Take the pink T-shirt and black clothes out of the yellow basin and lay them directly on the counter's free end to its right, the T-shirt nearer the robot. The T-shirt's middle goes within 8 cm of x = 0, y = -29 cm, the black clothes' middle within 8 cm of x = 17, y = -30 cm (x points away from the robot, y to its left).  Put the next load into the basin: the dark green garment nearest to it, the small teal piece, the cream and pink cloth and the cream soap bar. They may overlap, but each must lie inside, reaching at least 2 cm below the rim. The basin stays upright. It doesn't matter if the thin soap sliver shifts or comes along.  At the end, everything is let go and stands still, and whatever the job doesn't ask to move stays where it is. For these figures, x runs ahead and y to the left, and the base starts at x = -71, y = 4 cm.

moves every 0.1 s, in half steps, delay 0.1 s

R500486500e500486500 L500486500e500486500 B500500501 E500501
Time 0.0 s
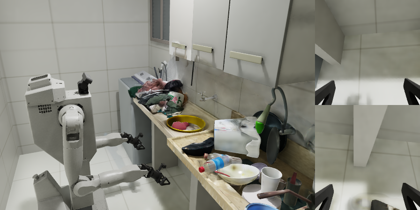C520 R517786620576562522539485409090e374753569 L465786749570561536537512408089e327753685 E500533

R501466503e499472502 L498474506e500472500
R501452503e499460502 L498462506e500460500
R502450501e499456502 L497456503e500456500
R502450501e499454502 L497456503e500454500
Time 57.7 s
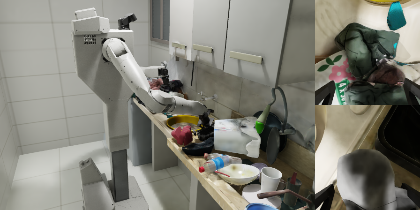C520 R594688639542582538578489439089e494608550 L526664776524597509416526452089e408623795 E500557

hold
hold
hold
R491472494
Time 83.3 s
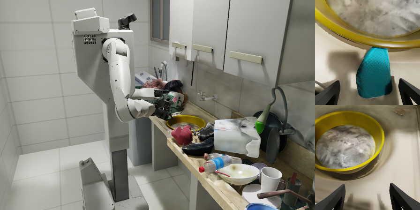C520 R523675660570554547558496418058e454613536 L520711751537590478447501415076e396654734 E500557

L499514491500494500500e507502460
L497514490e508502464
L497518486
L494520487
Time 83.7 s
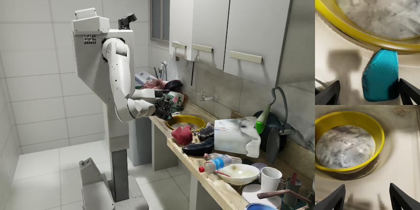C520 R523675660570554547558496418058e454613536 L522713752538590480450501413076e398654730 E500557

L495520491
L495520491
L500500500
L500500500
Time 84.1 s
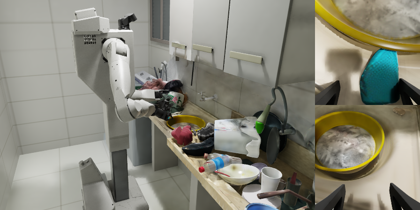C520 R523675661570554547558496418058e455613536 L522714752538590479450501413076e398654730 E500557

L496504499
L496506494
L495506496
L493506495
L495506496500500500460
L497504497500500500460
L496500494497500501460
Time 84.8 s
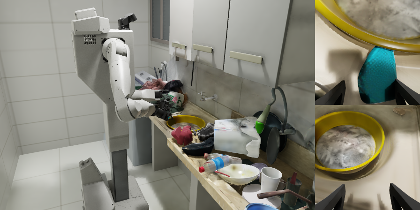C520 R523675661570554547558496418058e455613536 L523714753540590481451503413042e398654730 E500557

L495500491497500501460
L495502491497500501474
L496502494499500502478
L498502495499500502479
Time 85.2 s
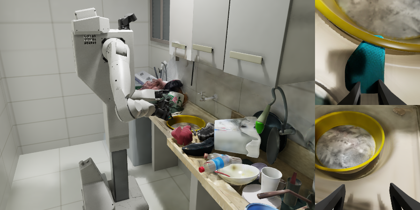C520 R523675661570554547558496418058e455613536 L522714753539590480450502413021e398654730 E500557

L498502495500500500479
L497500497500500500479
L497500497
L497500497
L497500497
L497500497
L497500497
L497500497
L497500497
L497500497
L491476501
L486452503
L490434504
L506416513505502493490
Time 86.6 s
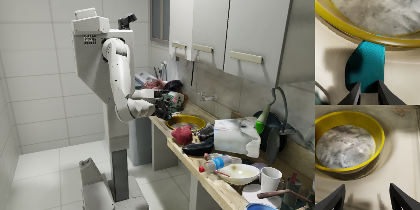C520 R523675661570554547558496418058e455613536 L517711750535591478451498413021e396654729 E500557

L533418494505500487490e511500483
L555420470503500482481e527502455
L556438456500498483481
L550446455500500485481
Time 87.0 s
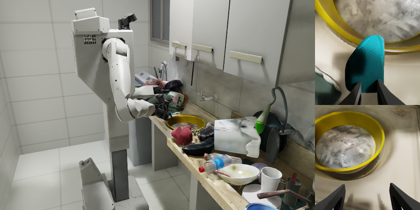C520 R523675661570554547558496418058e455613536 L522700745541589478451501413020e396655726 E500557

L534460490504500489490
L520472510505500493490e513498490
L513478520506498496490e510498496
L514478514
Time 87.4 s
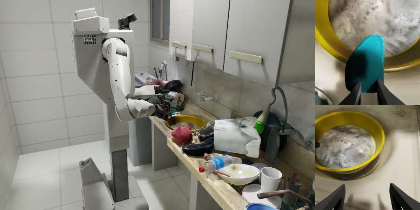C520 R523675661570554547558496418058e455613536 L525698743543588480452504413020e398655722 E500557

L515478506
L514478508
L512482509
L506488507
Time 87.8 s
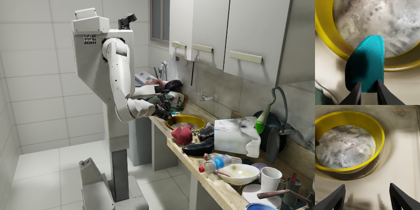C520 R523675661570554547558496418058e455613536 L526696743545587480451505413020e399655722 E500557

L501494503
L500496500
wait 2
L516500487507512498490
L533504472515524500490
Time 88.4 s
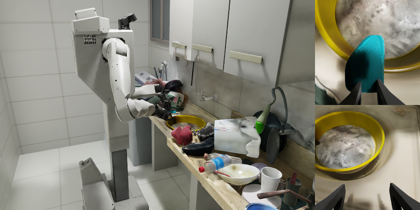C520 R523675661570554547558496418058e455613536 L527695743545587481450507414019e401655723 E500557

L550506460523536501490
L556506466527540502490
L555514475528540500490e557490536
L555520477528538500490e555490529
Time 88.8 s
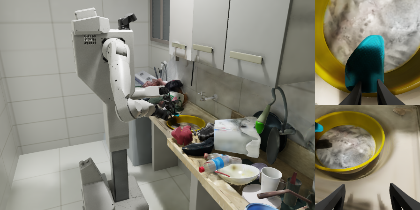C520 R523675661570554547558496419058e455613536 L538697732540590484428520434019e408654728 E500557

L548544465522530504490
L546562460516524509490
L538582470512514509490
L534592468507508509490
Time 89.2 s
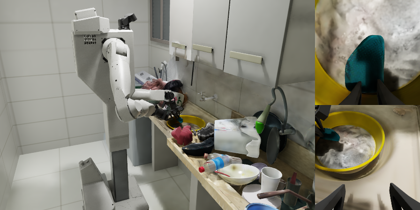C520 R523675661570554547558496419058e455613536 L546710725534593489417525450019e419652729 E500557

L523592468504506510490
L517586468504506510490
L516570483503504508490
L512560492501502507490e544484498
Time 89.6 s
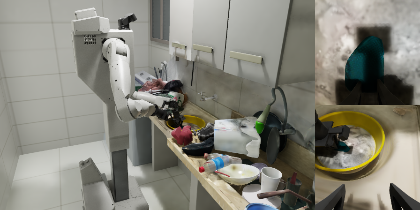C520 R523675661570554547558496419058e455613536 L550728720528596491414521454019e429650725 E500557

L510554497e539484505
L506554502502500505490
L502532505502500505540
L501508498499500502540
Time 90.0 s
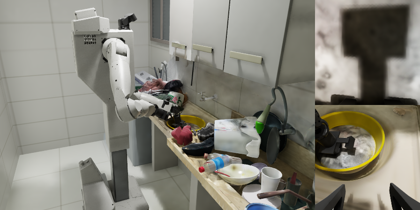C520 R523675661570554547558496419058e455613536 L551739720525597492413519455020e435649725 E500557

L501496496500500500540
L501498498500500500525
L500498500500500500509
hold
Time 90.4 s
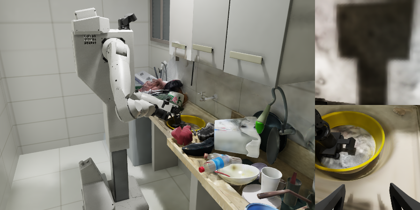C520 R523675661570554547558496419058e455613536 L551738719525596492413519455065e436648724 E500557

hold
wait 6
L497466501501500503500
L493432501502502505500
L495402507505504504500
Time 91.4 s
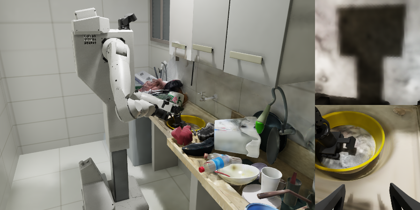C520 R523675661570554547558496419058e455613536 L551732717523597491412516455065e434648726 E500557

L489396517507502505500
L488396536507502503525
L488398547508502501525e483494569
L484414573507498499513e477492575
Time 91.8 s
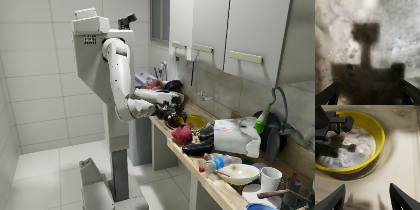C520 R523675661570554547558496419058e455613536 L549711720519598494411515458088e431649734 E500557

L486424595504496495500
L488430607503494493500
L481438602502496494500
L479444597502498494500
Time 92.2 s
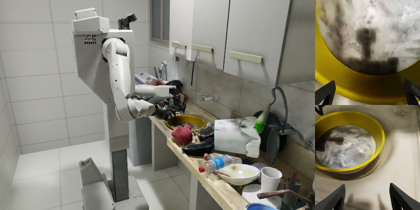C520 R523675661570554547558496418058e455613536 L547696739524597497413520455088e426648747 E500557

L480446598500498494500
L478458605503498499500
L474472608504500506500
L476482613506504511500
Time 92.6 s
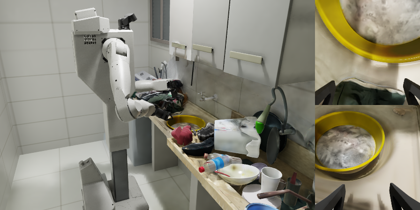C520 R523675661570554547558496418058e455613536 L543688758525597497413521455088e423644758 E500557

L479490617507506516500e508460578
L486490621509506516500e514454579
L486488628511506515500
L487492603508504512500
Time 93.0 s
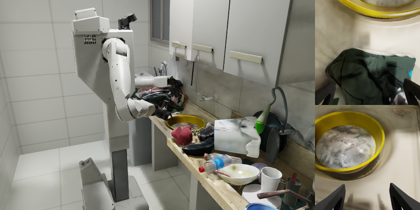C520 R523675661570554547558496418058e455613536 L540687780514599501409514461088e424639770 E500557

L486498574504504510500
L491500539501502507500
L495500513e500486517
Le497490512
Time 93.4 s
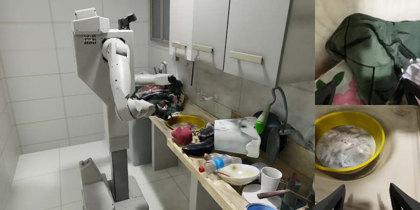C520 R523675661570554547558496418058e455613536 L538688789509600502408510463088e425635775 E500557

L499496502
L498496510
L498496510
L498496506
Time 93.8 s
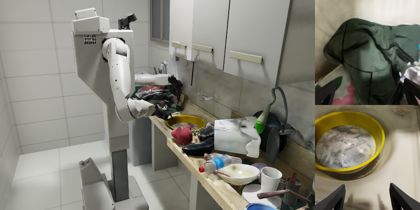C520 R523675661570554547558496418058e455613536 L538688788509600502408509463088e426635776 E500557

hold
hold
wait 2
L501504503
L503508503500502500500
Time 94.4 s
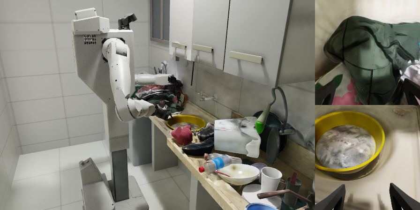C520 R523675661570554547558496418058e455613536 L538688789509600503408509463088e425635776 E500557

L503512503
L504512501501504498500
L504512500e501492507
L503514499e503490510
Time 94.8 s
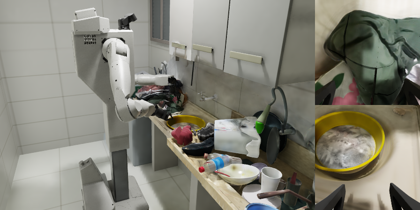C520 R523675661570554547558496418058e455613536 L539690790510599503407511464088e426634777 E500557

L501512503501502503500
L501508509
L502506505
L502510501
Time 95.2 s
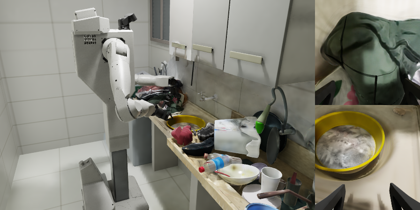C520 R523675661570554547558496418058e455613536 L539693791509600503407510464088e426634777 E500557

L503514499
L503514499
L501514498
L502516494
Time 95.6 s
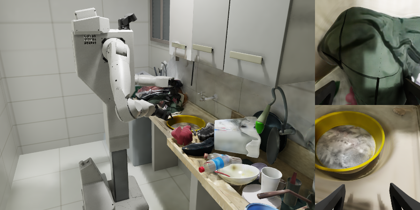C520 R523675661570554547558496418058e455613536 L539695792509600504407510464088e427634777 E500557

L502516494
L502518494
L501522496
L500500500
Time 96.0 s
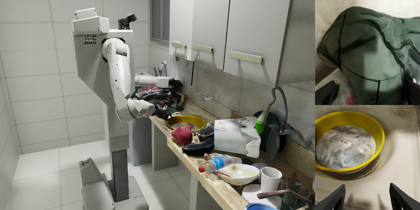C520 R523675661570554547558496418058e455613536 L540696792509600503407509464089e427634777 E500557

L500500500500500500500
hold
L501502496
L499508497
L499512497
L501510498500500500460
L500508500500500500460
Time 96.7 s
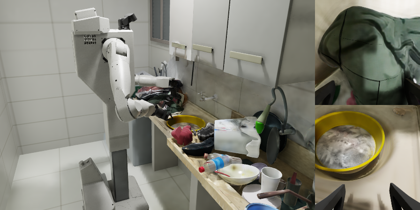C520 R523675661570554547558496418058e455613536 L540696792508600502407509464075e428634776 E500557

L499506502503500499460
L500506504503500499460
L497508501502500501460
L496506500502500501463
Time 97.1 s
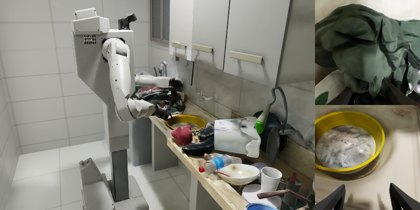C520 R523675661570554547558496418058e455613536 L540697792509600502407509464037e428634776 E500557

L496506500502500501463
L496506499502500501463
L496506499
L496504499
L496506499
L496506499
L496506499
L496506499
L496506499
L496504499
L497480490
L499458480
L504440469
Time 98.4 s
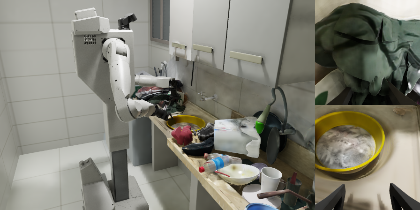C520 R523675661570554547558496418058e455613536 L539695790507600503407508464037e428634776 E500557

L511428468
L516422461503504493490
L516420448504506489490e493482523
L513428430505508487490e491484522
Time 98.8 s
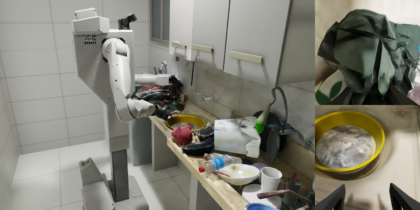C520 R523675661570554547558496418058e455613536 L540684782510599505407511465037e427633777 E500557

L509434424504510489490
L508444436504508491490
L508452447502506490490
L506470470500504494490
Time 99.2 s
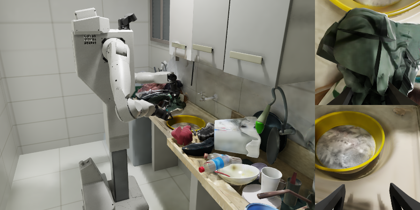C520 R523675661570554547558496418058e455613536 L541675769516598507406517471037e425632779 E500557

L501484486e502488512
L500492496e504488512
L502488501
L505484504
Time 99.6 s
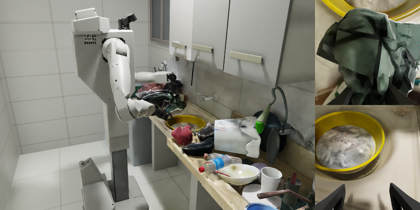C520 R523675661570554547558496418058e455613536 L540676767516598507406517472037e425632780 E500557

L506484502
L504486500
L503490497
L501494498
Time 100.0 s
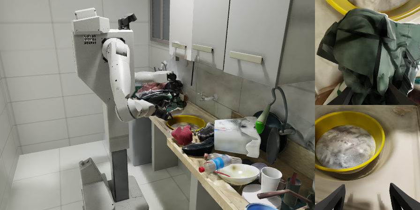C520 R523675661570554547558496418058e455613536 L541674767517598507406519472037e426632780 E500557

hold
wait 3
L511500468
L523500436501502498490
L538500403499506497490
